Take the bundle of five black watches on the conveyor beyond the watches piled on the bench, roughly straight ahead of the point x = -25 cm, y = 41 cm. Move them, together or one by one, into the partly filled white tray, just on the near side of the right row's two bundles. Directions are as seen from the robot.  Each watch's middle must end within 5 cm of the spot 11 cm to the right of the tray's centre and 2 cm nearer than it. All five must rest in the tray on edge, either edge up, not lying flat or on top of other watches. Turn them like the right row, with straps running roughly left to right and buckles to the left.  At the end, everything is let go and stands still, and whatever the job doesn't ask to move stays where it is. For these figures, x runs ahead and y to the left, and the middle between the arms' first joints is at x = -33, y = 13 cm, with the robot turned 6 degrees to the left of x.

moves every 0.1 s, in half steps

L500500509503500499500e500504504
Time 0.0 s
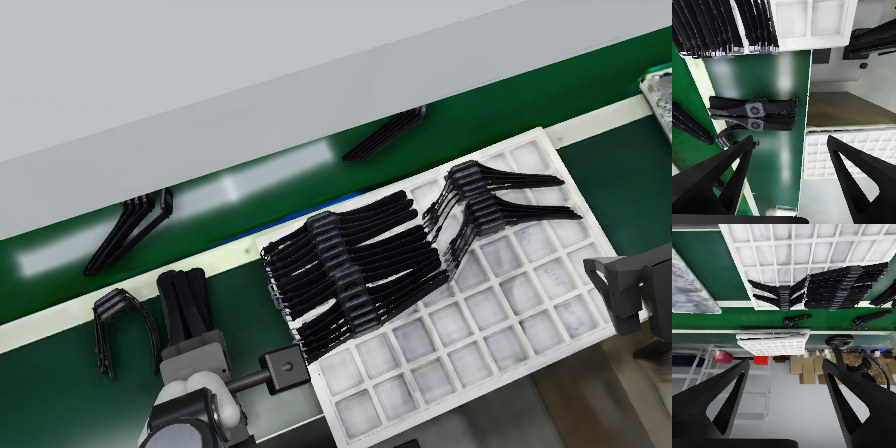C571 R566635294481581555406501466089e633629225 L463682261499600502534502406089e430596192

L505500532510500498500e498514512
L512500567518502496500e497532528
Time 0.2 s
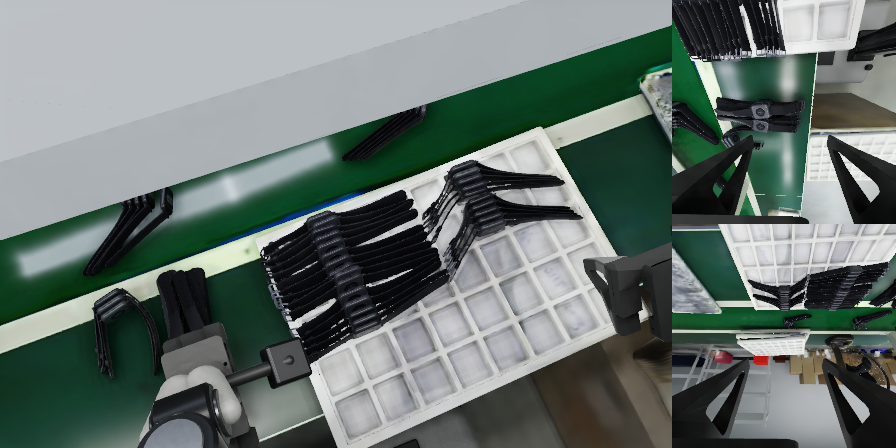C571 R566635294481581555406501466089e633629225 L463682266499600506534506406089e430598193

L518498602526500494500e495550543
L524494629532498490500e499564552
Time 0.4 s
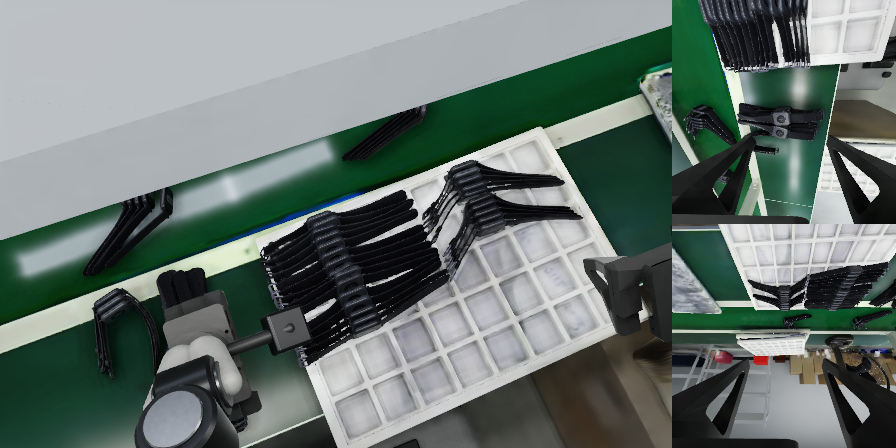C571 R566635294481581555406501466089e633629225 L464681278501598517535516408089e429603198

L531488646539494487500e505580559
L532478660544488481500e513592561
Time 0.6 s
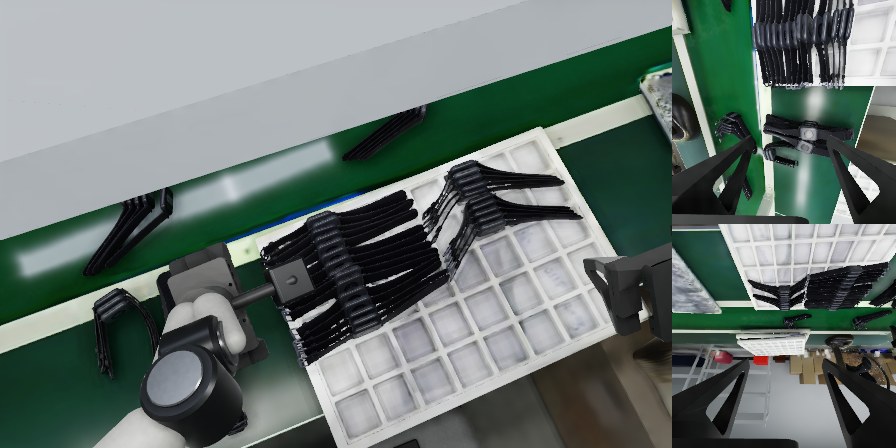C571 R566635294481581555406501466089e633629225 L465679290503596528537525411089e429608202

L528470665547480475500e522602560
L515464662547472471500e532610558
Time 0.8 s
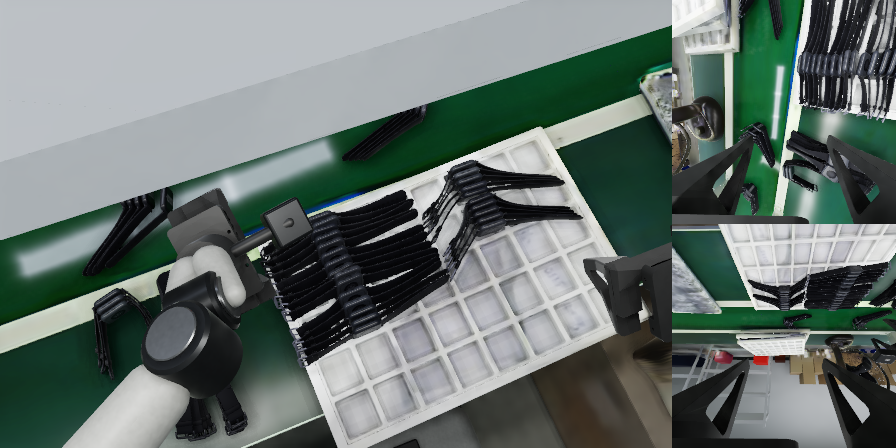C571 R566635294481581555406501466089e633629225 L466675308507589545546538420089e431618208

L497464650546464465500e545616551
L470472632541456461500e556616544
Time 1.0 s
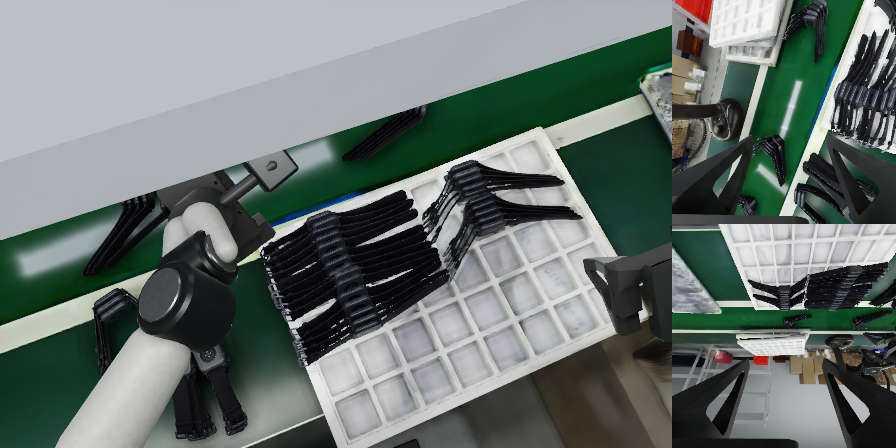C571 R566635294481581555406501466089e633629225 L463669327508576565564546438089e437632214

L443490606536448458500e567612536
L421518576528442456500e573606528
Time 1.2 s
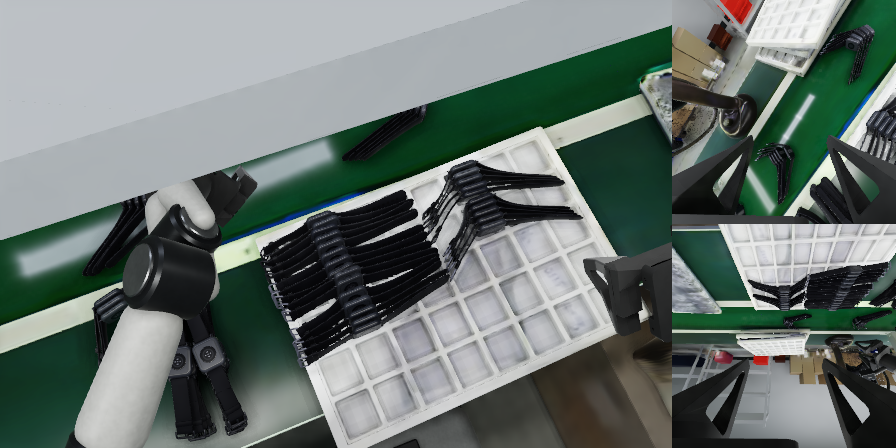C571 R566635294481581555406501466089e633629225 L455667338504565576581543459089e443642218

L406548545520438454500e580596520
L399578514513436455500e581586514
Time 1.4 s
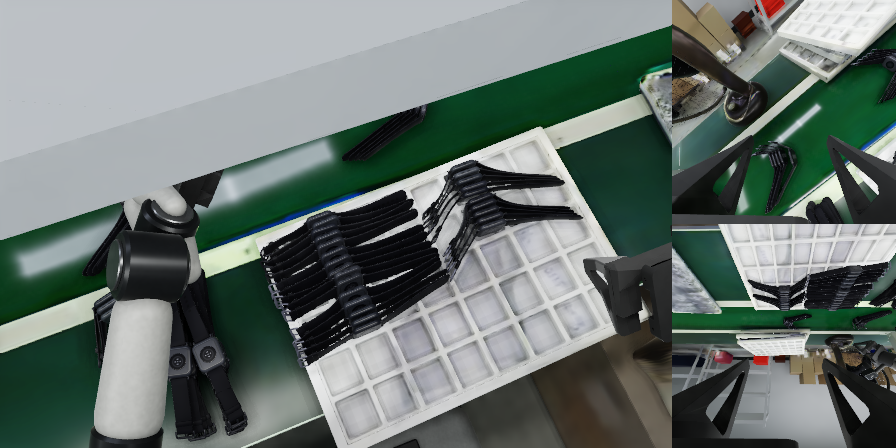C571 R566635294481581555406501466089e633629225 L443671342495560580593532482089e451651220

L406602486505440457500e580574507
L423618466499444459500e575562504
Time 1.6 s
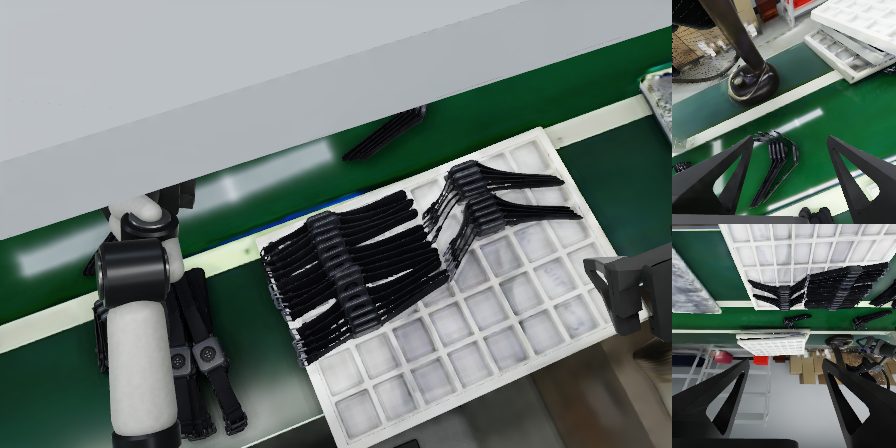C571 R566635294481581555406501466089e633629225 L432681340486560579598518504089e458658221

L439620454497450464500e568550500
L460610451495460470500e556538498
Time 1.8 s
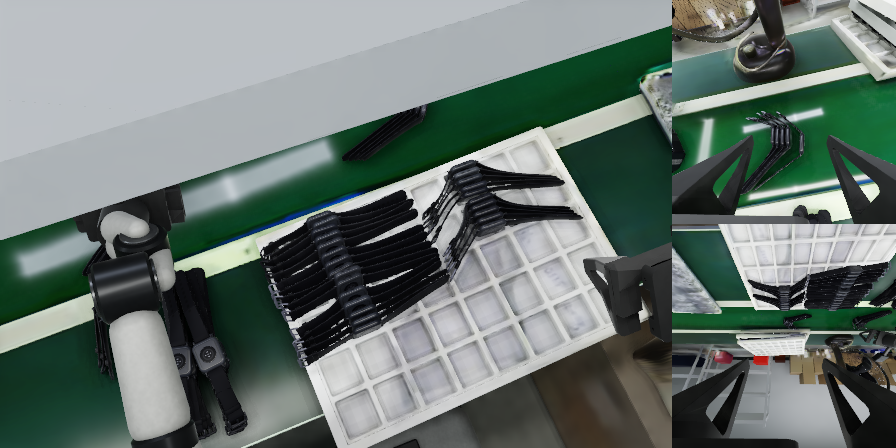C571 R566635294481581555406501466089e633629225 L426693335480563575598507521089e465663221

L477586458495472479500e542526498
L492552473496484486500e526514498
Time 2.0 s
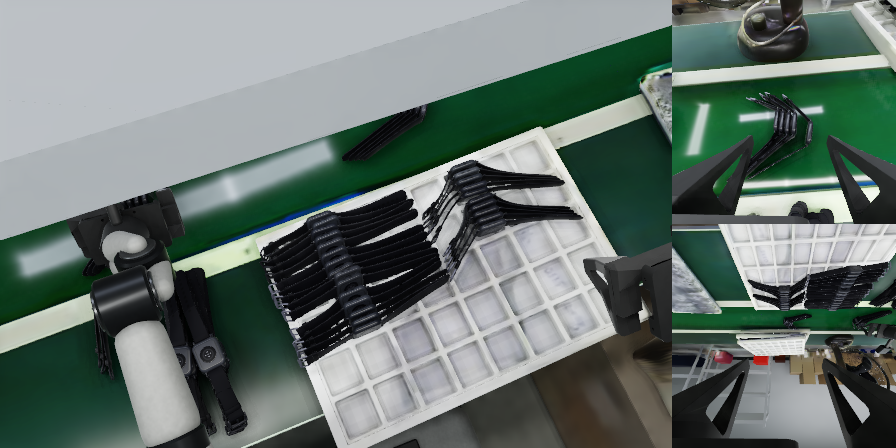C571 R566635294481581555406501466089e633629225 L424700331478566572596502528089e468665221

L498518490498494495500e511506501
hold
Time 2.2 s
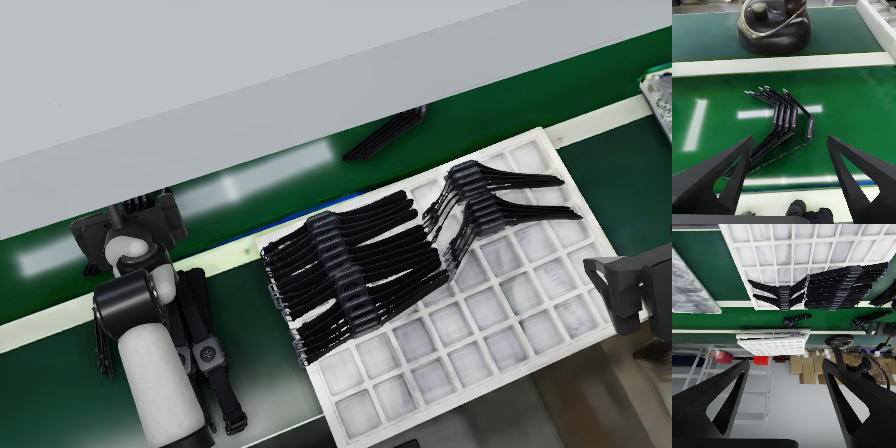C571 R566635294481581555406501466089e633629225 L424703330478567571595499530089e469666221

L496498500
L496498500
L496498498
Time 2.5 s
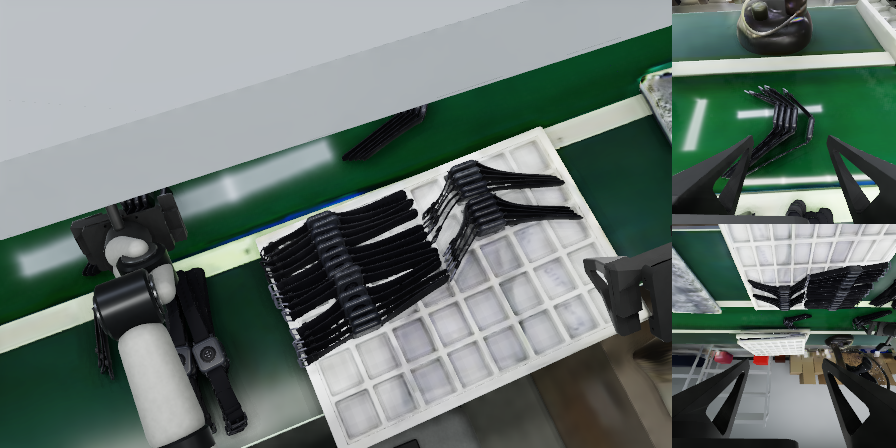C571 R566635294481581555406501466089e633629225 L424703330478567571595499530089e469666221

hold
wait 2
L507506504497504514500
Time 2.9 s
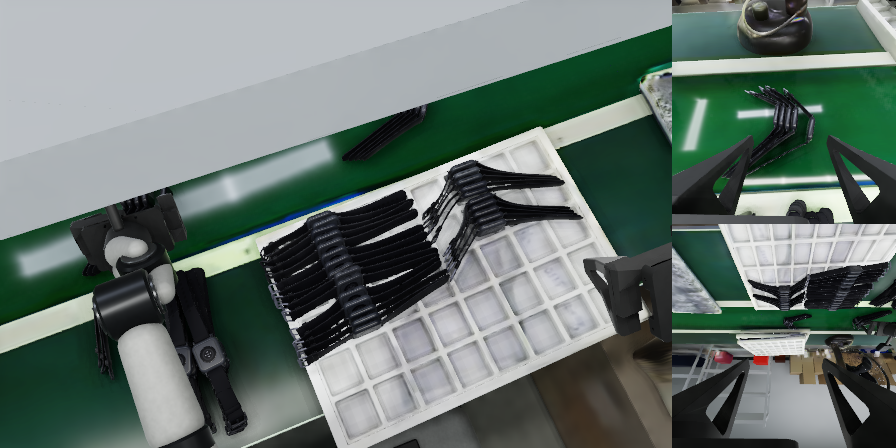C571 R566635294481581555406501466089e633629225 L424703330477567571595501530089e469666221

L516512508491510529500
L525516513488514535500
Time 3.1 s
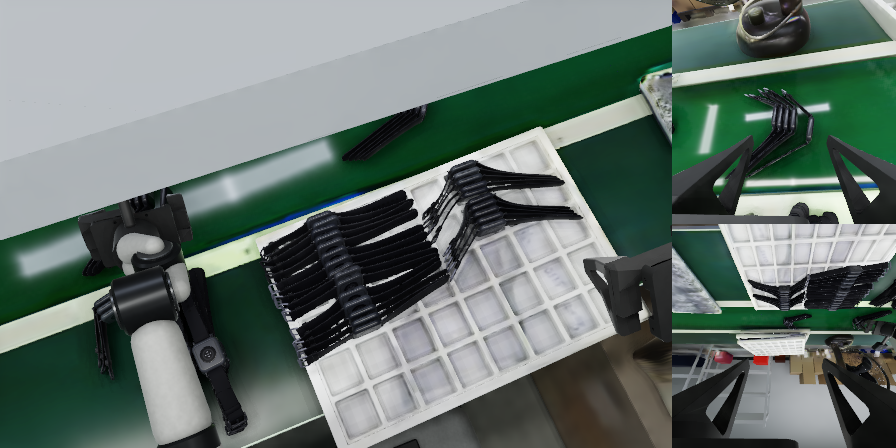C571 R566635294481581555406501466089e633629225 L426704331473567569596512526089e469666220

L520520509488514535500
L511514508489514537500
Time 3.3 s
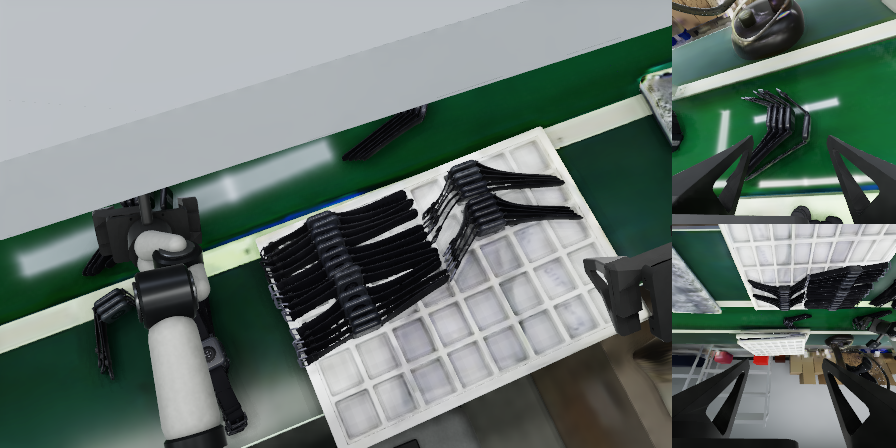C571 R566635294481581555406501466089e633629225 L428706332468566568595524521089e468665220

L515514510489514537500
L500520521493508521500
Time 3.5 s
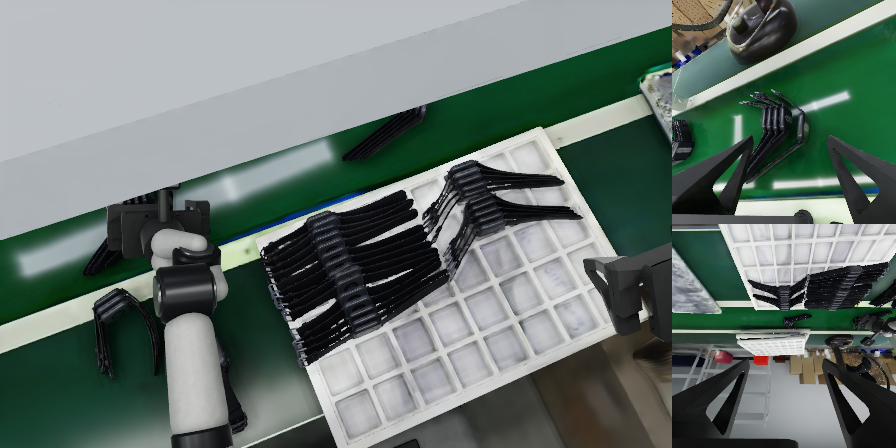C571 R566635294481581555406501466089e633629225 L430709333464565567592535516089e468664222

L485528533498502508500
L476514523
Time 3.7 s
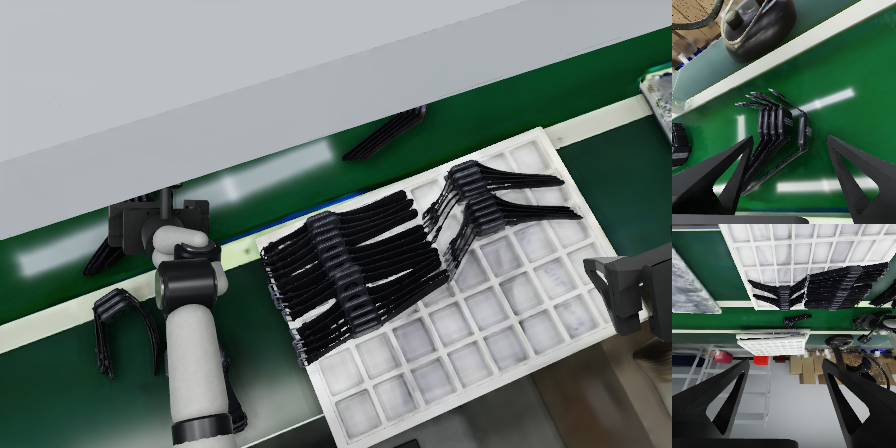C571 R566635294481581555406501466089e633629225 L427713335463565566592537515089e468662225

L482494513
L480490503
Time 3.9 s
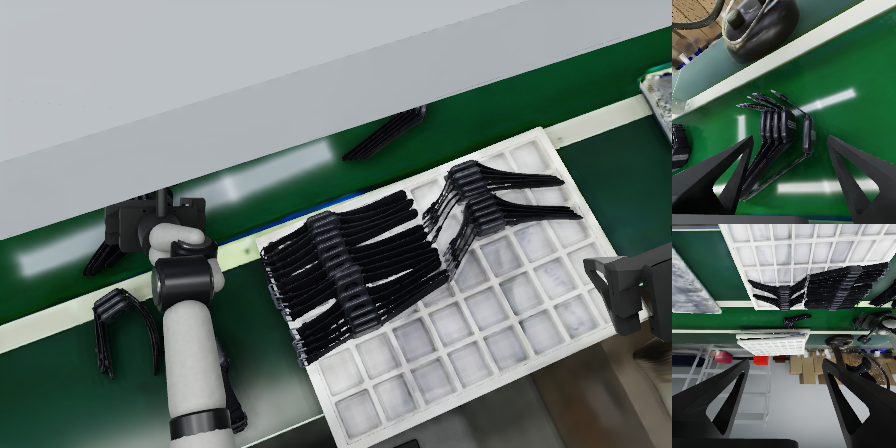C571 R566635294481581555406501466089e633629225 L426712336462565566592537516089e467661226

L478492502
L485508508504502484500
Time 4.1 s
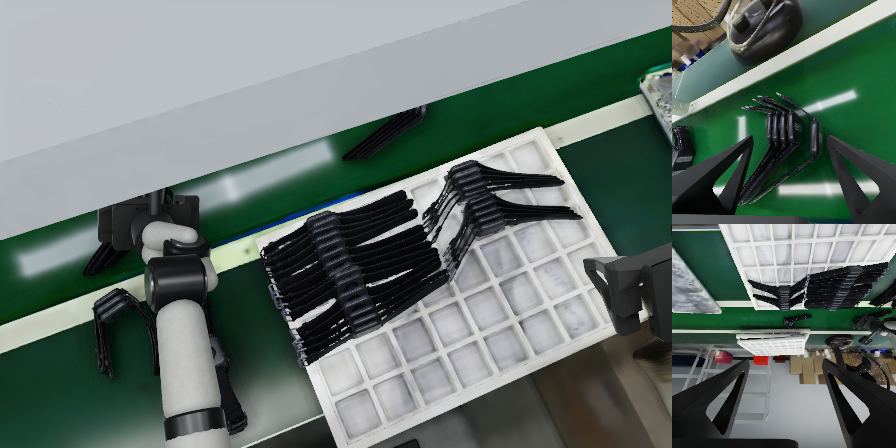C571 R566635294481581555406501466089e633629225 L424711336464565567592536516089e467660226

L492520516504502471500
L498512512505502478500
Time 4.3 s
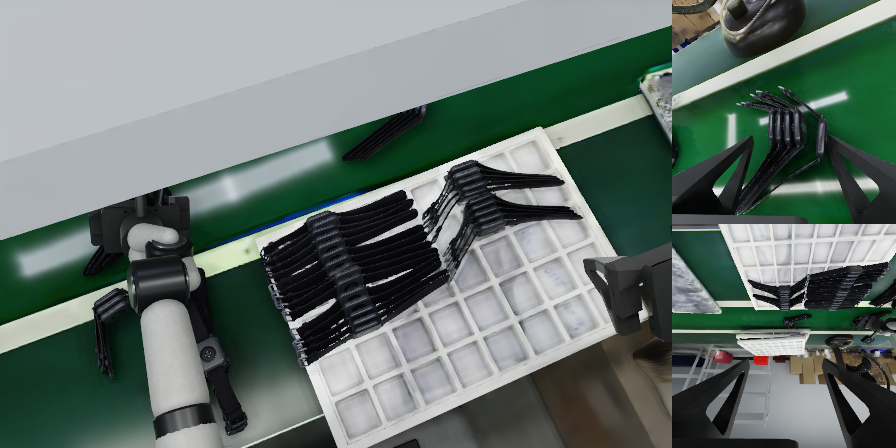C571 R566635294481581555406501466089e633629225 L421714337469567567595527516089e466659228

L508506518506502480500
L507514517505502478500
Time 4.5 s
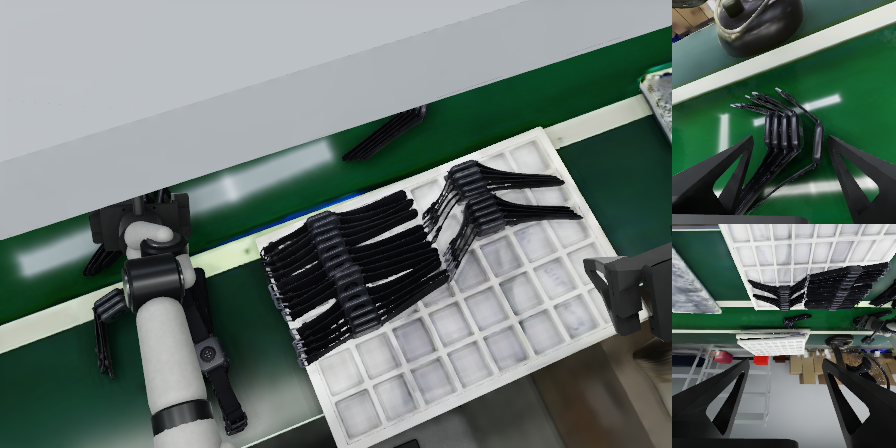C571 R566635294481581555406501466089e633629225 L422715338474568568596521516089e466658229

L502510517505500478500
L504504514504502484500
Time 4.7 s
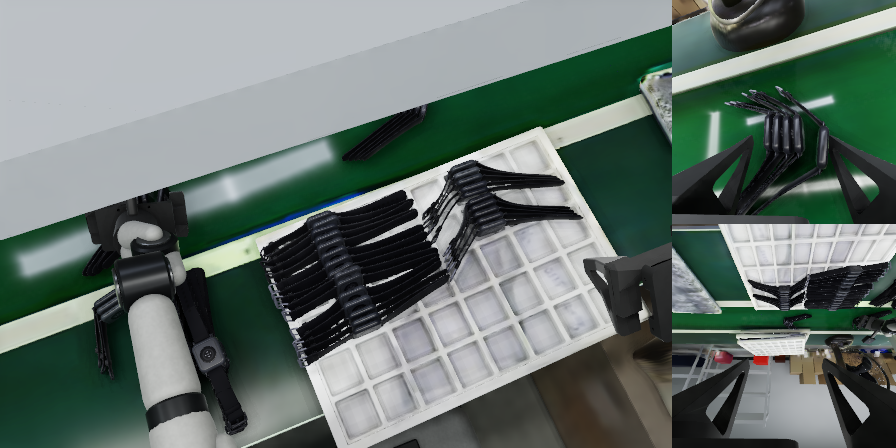C571 R566635294481581555406501466089e633629225 L421716339477569569597516517089e466656231

L506502514505502487500
L504504514505502487500
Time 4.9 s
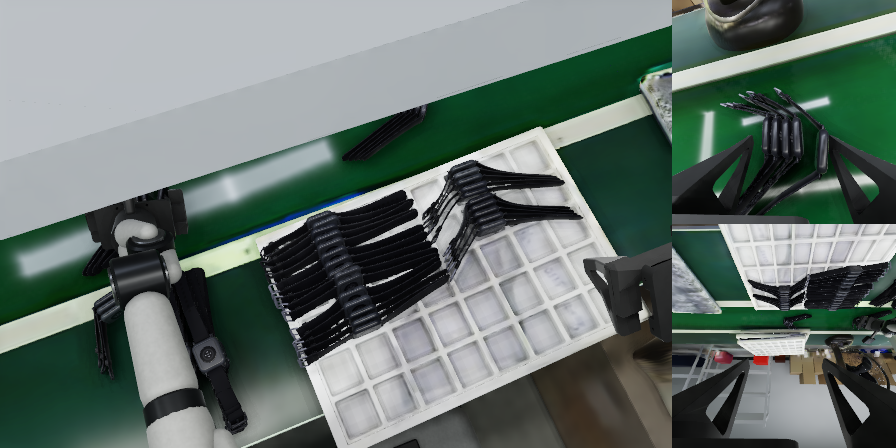C571 R566635294481581555406501466089e633629225 L421717340481569570598510516089e465654233

L503504511504500484500
L505502512504502484500
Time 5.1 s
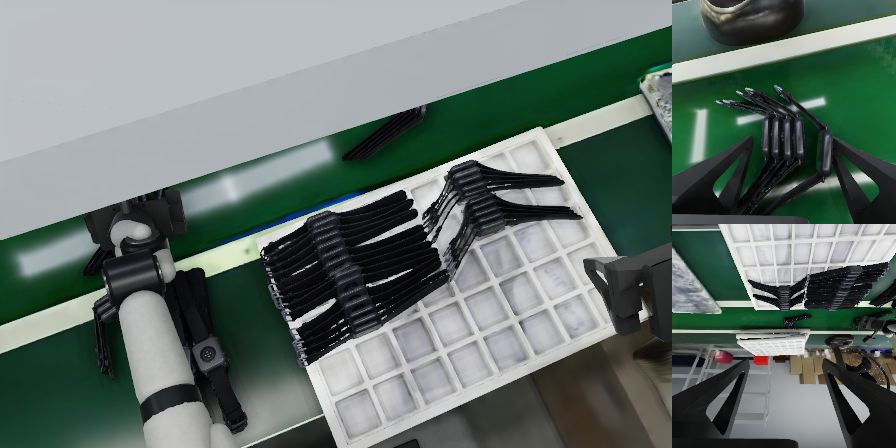C571 R566635294481581555406501466089e633629225 L421718340484570570598505517089e465653234

L506500514505502487500
L506498510504502493495
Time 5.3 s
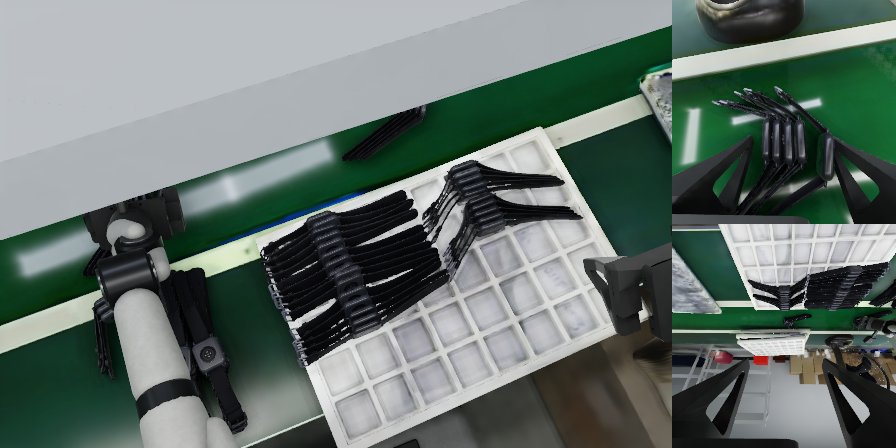C571 R566635294481581555406501466089e633629225 L421719341487570571599502517088e465651236

L507496508502502496495
L506498506501502498490
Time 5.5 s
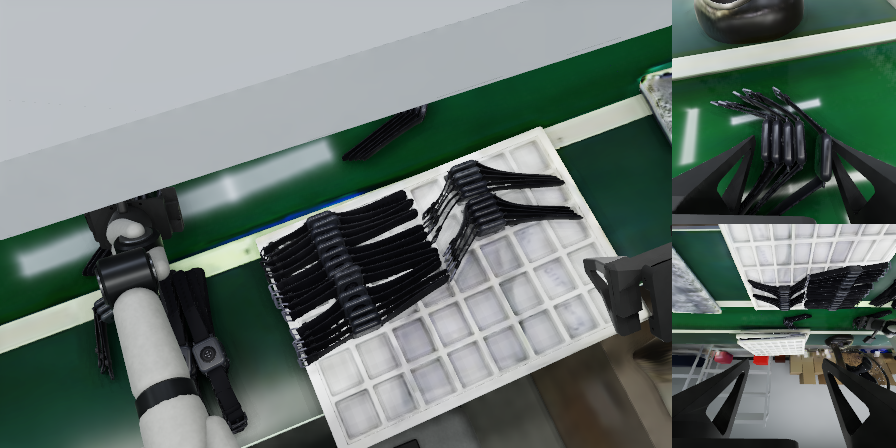C571 R566635294481581555406501466089e633629225 L421719341487570571599501516083e465650236

L504496505501500498490
L504498505503500499490
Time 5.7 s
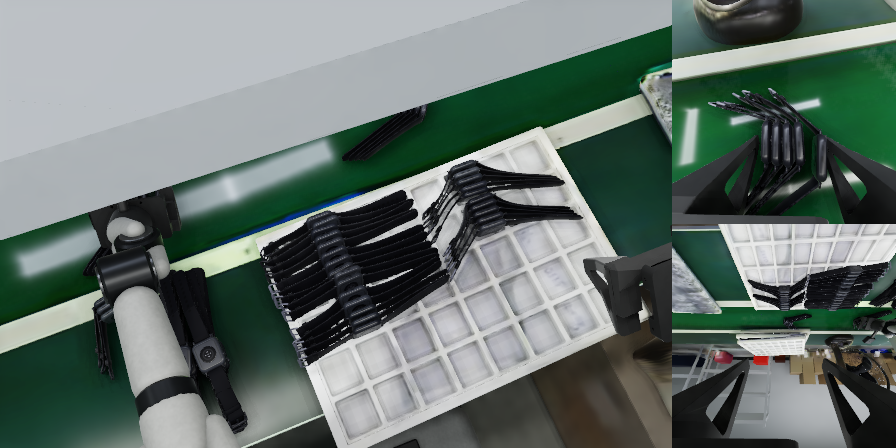C571 R566635294481581555406501466089e633629225 L421718341488570571599501516074e465650236

L504500502501500498490
L502500501501500498490
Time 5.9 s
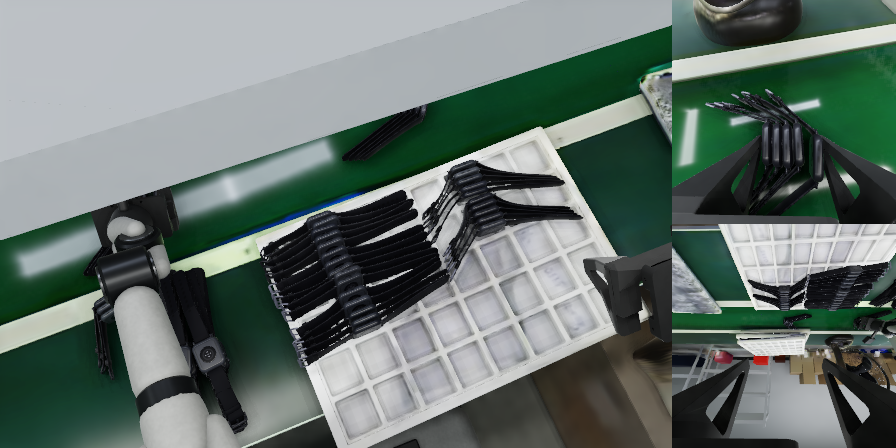C571 R566635294481581555406501466089e633629225 L421718342488569571599501516066e465650236

L502500501501500498490
L503502499500500500490
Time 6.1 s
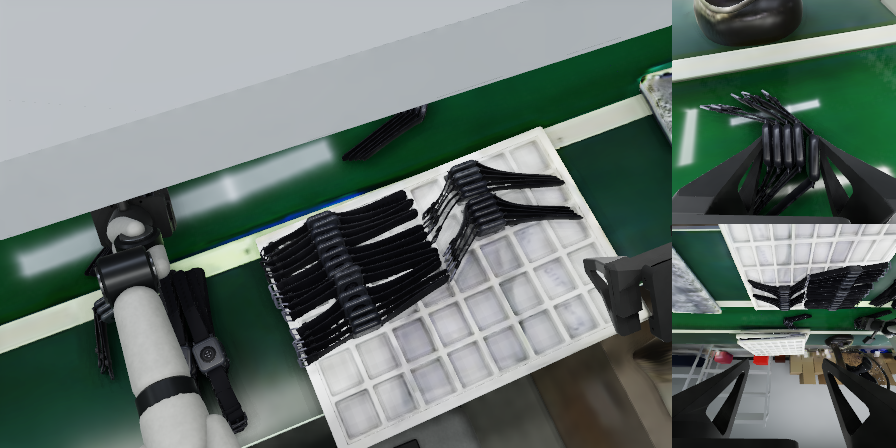C571 R566635294481581555406501466089e633629225 L421718342488569571599501516058e465650236

L502500501500500500490
L501502498500500500490
